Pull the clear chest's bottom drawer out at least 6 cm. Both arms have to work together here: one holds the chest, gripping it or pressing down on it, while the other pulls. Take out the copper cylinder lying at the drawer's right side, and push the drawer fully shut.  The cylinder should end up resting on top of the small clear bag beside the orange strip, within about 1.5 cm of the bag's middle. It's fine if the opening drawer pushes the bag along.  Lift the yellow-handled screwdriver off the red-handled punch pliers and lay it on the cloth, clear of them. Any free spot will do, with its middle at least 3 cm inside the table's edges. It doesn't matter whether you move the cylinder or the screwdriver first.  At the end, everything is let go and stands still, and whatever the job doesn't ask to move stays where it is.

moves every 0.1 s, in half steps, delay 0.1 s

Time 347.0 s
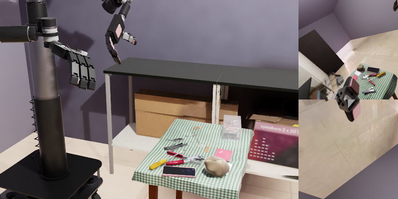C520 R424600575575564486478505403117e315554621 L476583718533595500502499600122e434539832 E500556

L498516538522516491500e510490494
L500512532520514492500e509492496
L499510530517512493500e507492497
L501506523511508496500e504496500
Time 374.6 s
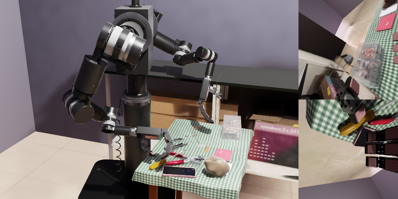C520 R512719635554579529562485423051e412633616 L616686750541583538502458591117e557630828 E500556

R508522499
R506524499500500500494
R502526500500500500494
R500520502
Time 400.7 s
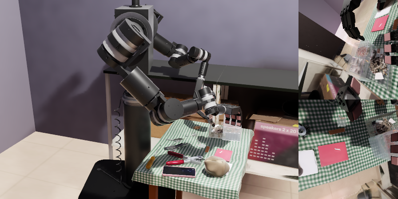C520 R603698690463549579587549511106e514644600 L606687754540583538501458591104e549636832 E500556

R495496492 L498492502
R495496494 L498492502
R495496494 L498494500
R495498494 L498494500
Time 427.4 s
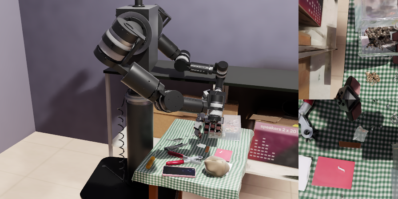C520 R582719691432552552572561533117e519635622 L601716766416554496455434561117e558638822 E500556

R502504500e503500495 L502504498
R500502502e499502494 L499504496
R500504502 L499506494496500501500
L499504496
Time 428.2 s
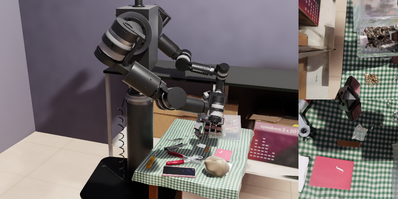C520 R582720692432551552572561533117e522634623 L601718765415553495456436563116e560637821 E500556

R501500504 L499504496
R501502504 L499504496498500502500
hold
R500502502 L500502498498500500500
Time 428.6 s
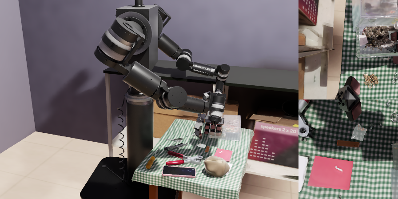C520 R583720693432551552572561533117e522633623 L601719765415552493456437564116e561636820 E500556

R501502504 L499504496496500501500
R501500504502502500500 L499504496
L499502496498500500500
R500502502 L497502496
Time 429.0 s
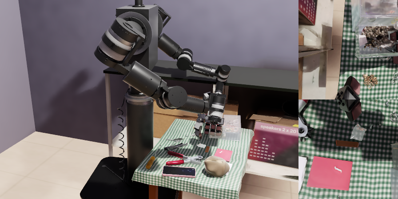C520 R583721693432551553572561533117e522633624 L601720764415551492457438565116e562635820 E500556

R501502504 L497504496496500501500
L499504496
L500500500500500500500 B500500500
L500500500500500500500 B500500500
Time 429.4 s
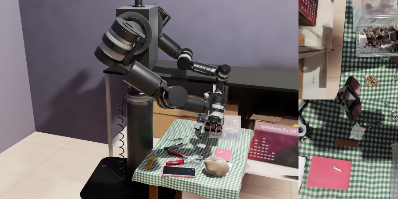C520 R583721694433551553572561533117e523633624 L602720765415552492456438565117e563635820 E500556

L504498501
hold
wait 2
R502500502
R503500506
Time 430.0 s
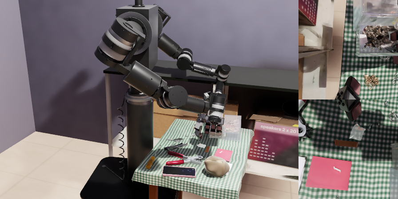C520 R583721694432551553572561533117e523632624 L602719765415552492456438565117e562635820 E500556

R502500508
R502500508
R503498507
R503498507
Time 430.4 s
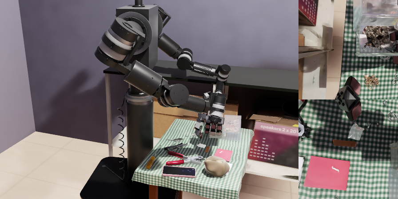C520 R584721696432551553572561533117e524631626 L602719765415552492456438565116e563635821 E500556

R501500504
hold
R500496502 L500496500
R501492504 L500494500
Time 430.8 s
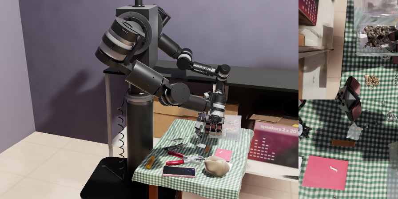C520 R584720697432551553572561533116e525630627 L602719765415552492456438565116e562635821 E500556

R501492504 L500494500
R501490504 L500492500498500500500
R501486504 L499488496
R503482504 L499482494498500502500
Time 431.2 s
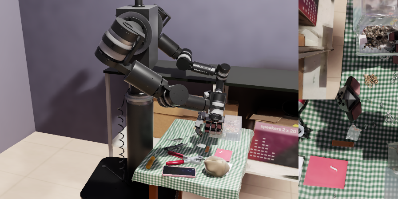C520 R584719697432551553572561533117e524632626 L602718765415552492456438565116e562635821 E500556

R500480500 L498482490
R499480494 L497482486498500500500
R499480492 L497484486
R498480492 L497484486498500500500
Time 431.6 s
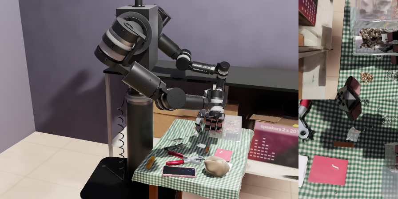C520 R584715697432551553572561533116e521634623 L602714763414551491457438566116e561636821 E500556

R499480496 L496482491
R500480498 L497480496
R500480498e496508478 L500480498
R500480498e496508478 L500480498
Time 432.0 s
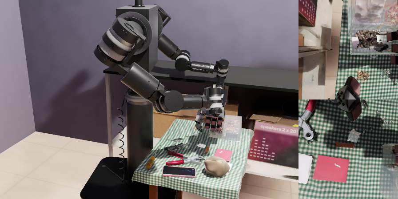C520 R583710695432551553572561533116e518637620 L601709761414551491457439566116e559637821 E500556

R500482498 L499480496
R500480498 L497482496
R500488498 L498490498
hold
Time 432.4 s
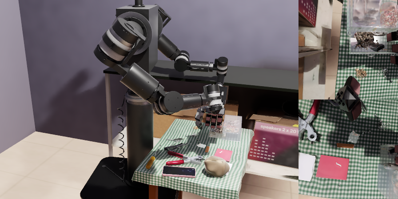C520 R583706695432551553572561533116e518638617 L601705761414551491457439566116e558638822 E500556

hold
hold
R498498498 L497500496
R495498497 L493500495498502502500
R491498494 L488500492
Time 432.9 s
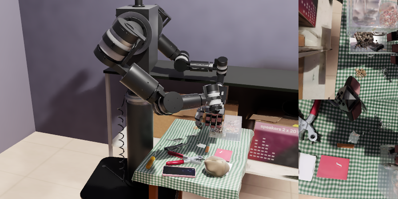C520 R583705694432551553572561533116e517638617 L600705761414551491457439567116e557639822 E500556

R490498492502500500500 L488498488
R488498488 L485500485500500502500
R483498485 L481500483
R481498483500500502500 L481498483
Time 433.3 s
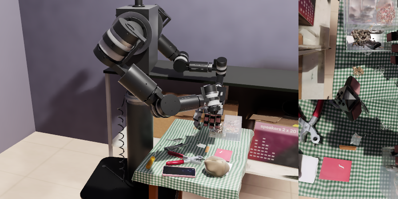C520 R580705692432551553572561534116e514640614 L598705758414550491458439567116e556639821 E500556

R482496483 L480498481500500502500
R482498483 L480498481
R482498483502500502500 L480498481
R482498483 L480500481500500502500
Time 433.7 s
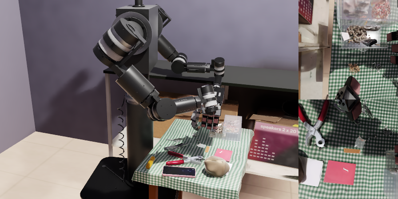C520 R576704689432550553571562534116e510643611 L594704755413549491458438566116e553641819 E500556

R482498483 L480500481
R482500483500500502500 L480500481500500502500
R482500483 L481502483501500504500
R482500483501500504500 L481502483
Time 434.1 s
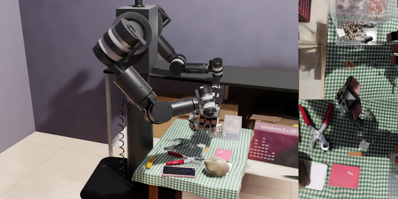C520 R572704684431548554570563534116e506645607 L589704750412547491459437566116e549643817 E500556

R482502483 L480502481500500502500
R483504485500502502500 L482504481501500504500
R483504485501502504500 L482504481
R482502483 L480504481501502504500
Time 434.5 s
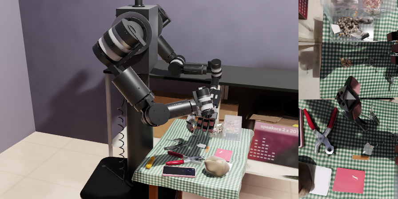C520 R567705681430546554569564534116e503647604 L585705747411545491461436566116e547644815 E500556

R484502483502500502500 L481504483
R484504483503500504500 L482504483501500504500
R482504483 L482504481
R484504483500500502500 L482504481501500504500
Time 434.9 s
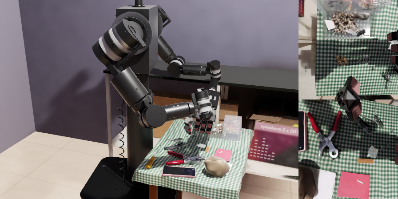C520 R564706677429544555567566535116e500648601 L582705743410543492463434565116e546644813 E500556

R485502485501500504500 L481504483
R483502485 L481504483501500504500
R482504483500500502500 L480504481
R482504483501500504500 L482504481501500504500
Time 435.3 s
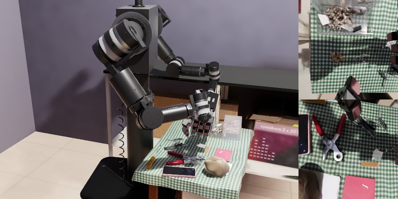C520 R560706673428542555566567535116e497648598 L578706739409541492464433565116e544644810 E500556

R484504483 L482504483
R484504483503500504500 L482504483500500502500
R483504485 L480504481501500504500
R485504485501500504500 L482504481
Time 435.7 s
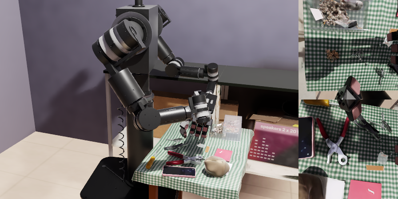C520 R556707669427540555564568536116e494649595 L574707735408539492466432564116e542645808 E500556

R485504485 L482506483501502504500
R485506487 L485508485
R487508486500500502500 L487508486
R490510488 L485510487500500502500
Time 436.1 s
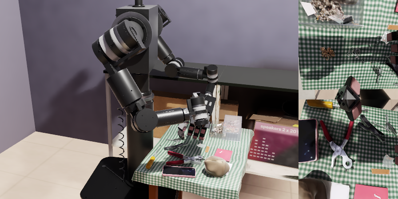C520 R553709666426538555562569536116e492650593 L571709732407537493468431564116e541644806 E500556

R490512490502502502500 L488512488
R493518495 L493518493
R498524500 L498524498
R500516500 L498518498
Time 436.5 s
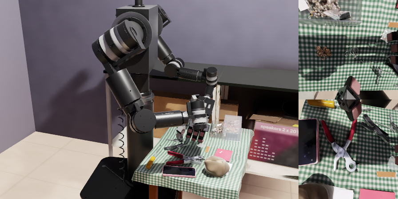C520 R551712664426537556562570536116e490650592 L569712730407536493468430564116e541644805 E500556

R500510500 L498510498
R502510502 L500508500
R502508502 L500510500
R500506498 L498506502
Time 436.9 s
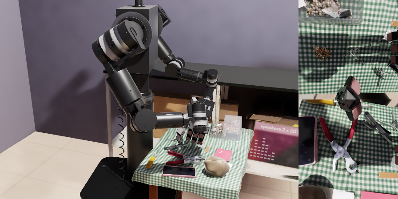C520 R551715664426537556562570536116e491650593 L569715730407536493468430564116e542644804 E500556

R499504494 L499504504
R499502494 L501504506
R499502494 L501504506
R498504492 L502502508
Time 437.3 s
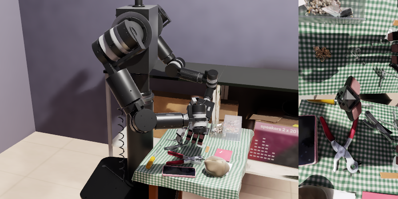C520 R551716663426537556562570536117e491650593 L569716731407536493468430564117e542644805 E500556

R498502490 L502502508
R498502490 L502502508
R498502490 L502502510
R498500490 L502500510
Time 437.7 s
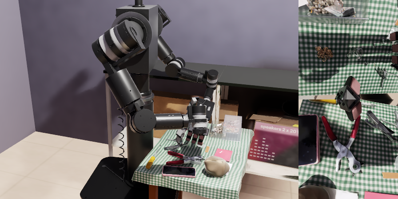C520 R550716661426537556562570536117e490650592 L569716733407536493468430564117e542644806 E500556

R498498490 L502498508
R498496492 L502496508
R498496492 L502496510
R498488490 L502488510
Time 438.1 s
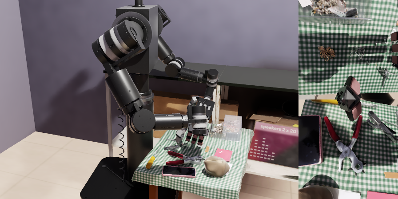C520 R550716660426537556562570536117e489650591 L570716735407536493468430564117e542644807 E500556

R498478488 L502478510
R498482490 L502482508
R497486486 L501486504
R496484480 L500486502
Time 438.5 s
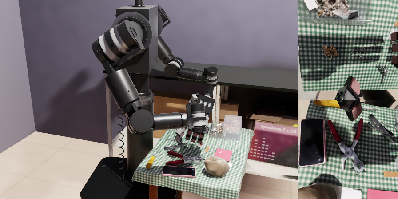C520 R549712658426537556562570536117e488650589 L570712737407536493468430564117e541645809 E500556

R496484478 L500486502
R495486476 L500484502
R495486476 L500484502
R496484478 L500486502
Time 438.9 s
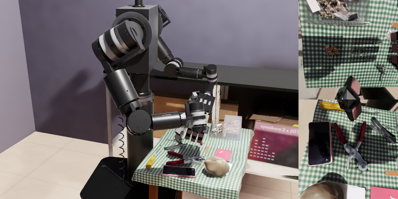C520 R548709653426537556562570536117e486649585 L570709737407536493468430564117e540646809 E500556

R496484478 L500486502
R496486478 L500486502
R498492488 L500492500
hold
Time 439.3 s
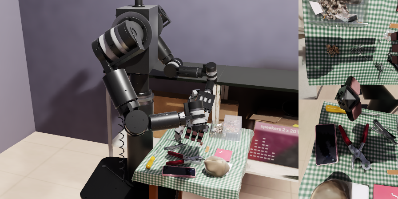C520 R547705649426537556562570536117e485648581 L570705737407536493468430564117e540646809 E500556

hold
hold
L502502508e499502504
L508506529503496493500e485510519
L515510554505494485500e469518539
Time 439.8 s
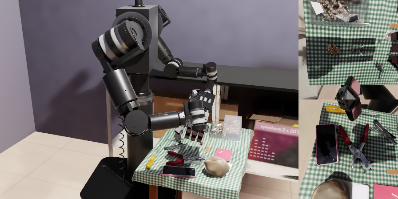C520 R547705648426537556562570536117e485648581 L571705738407536493468430564117e540646810 E500556

L515512577506494478500e457522551
L513510589510494476500e448522557
L510506592511494475500e448518559
L507500586510494478500e450514555
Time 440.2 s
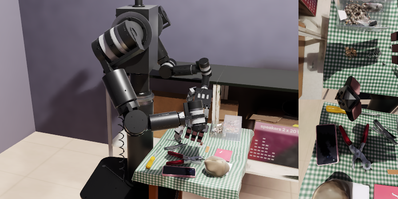C520 R547705648426537556562570536117e484648581 L574707753414551491455433559117e531650820 E500556

L502498571509496482500e460510545
L498498543506498489500e475504527
L499500516e492502510
hold
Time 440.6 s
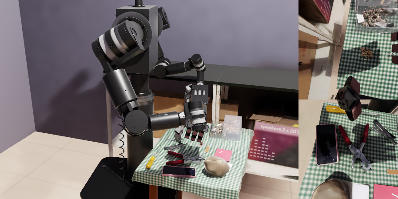C520 R547705648426537556562570536117e485648581 L575707768422563492444437553117e522653830 E500556

hold
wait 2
L504512497
L506524497
L506526497
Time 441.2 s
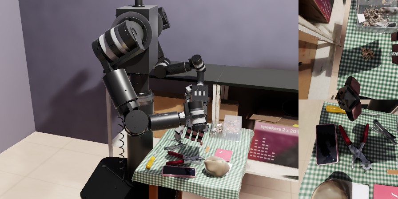C520 R547705648426537556562570536117e485648581 L576708769423563492443437553117e522653830 E500556

L506518497
L507510497
L513506495
L515504495
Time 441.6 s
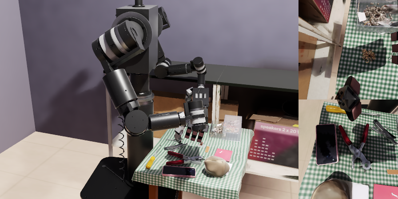C520 R547705648426537556562570536117e485648581 L577712768423563492443437553117e523652829 E500556

L515504495
L519502494
L525500493
L515500495
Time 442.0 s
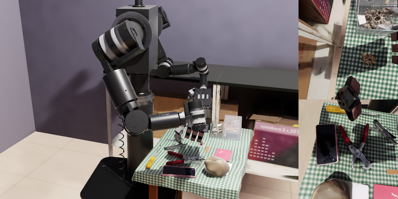C520 R547705648426537556562570536117e485648581 L582713767422563492443437553117e527652828 E500556

L515500493
L523500492
L515498495
L515500495
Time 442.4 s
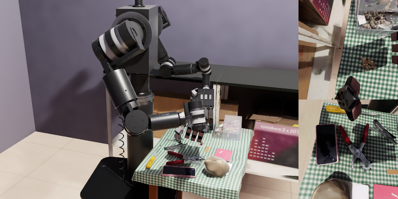C520 R547705648426537556562570536117e485648581 L585713766422563492443437553117e531651826 E500556

L523500493
L515498495
L515500495
L523500492
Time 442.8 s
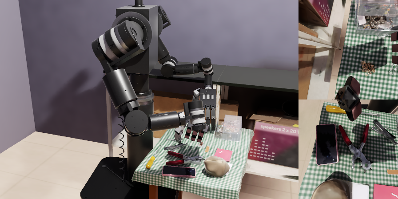C520 R547705648426537556562570536117e485648581 L589713765423563492443437553117e535650825 E500556

L515500493
L513500495
L521500494
L515498495
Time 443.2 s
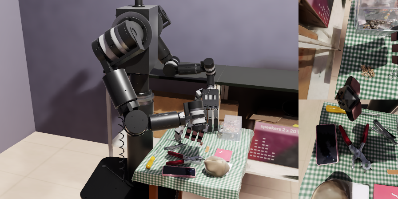C520 R547705648426537556562570536117e485648581 L592713764422563492443437553117e538648824 E500556

L515498495
L523500492
L515500495
L507500497
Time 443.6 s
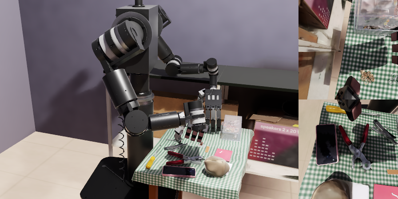C520 R547705648426537556562570536117e485648581 L597713762423563492443437553117e543646822 E500556

L507500497
L509500496
L509500496
L507500497
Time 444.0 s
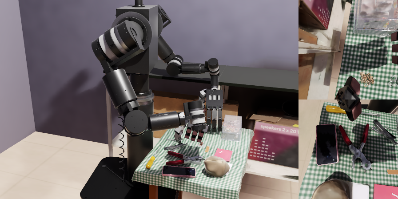C520 R547705648426537556562570536117e484648581 L599713762423563492443437553117e545646821 E500556

L508500498
L506500499
hold
L490498502
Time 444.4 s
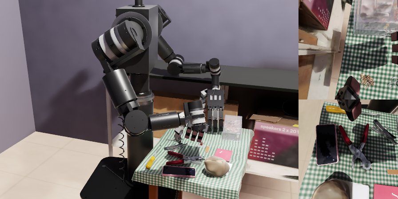C520 R547705648426537556562570536117e484648581 L600713761422563492444437553117e546645821 E500556

L480496504
L479496506
L479496506
L487500505
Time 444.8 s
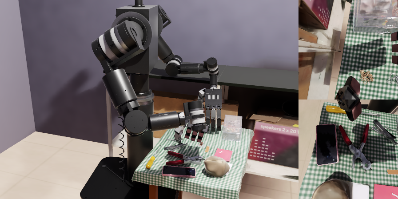C520 R547705648426537556562570536117e484648581 L596712762423563492444437553117e543647822 E500556

L489492504
L485482505
L485480505
L485480505
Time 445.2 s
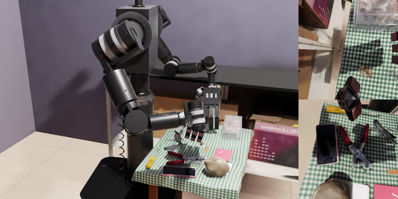C520 R547705648426537556562570536117e484648581 L593709763422563492444437553117e539648823 E500556

L483480505
L483480505
L489486504
L496496501
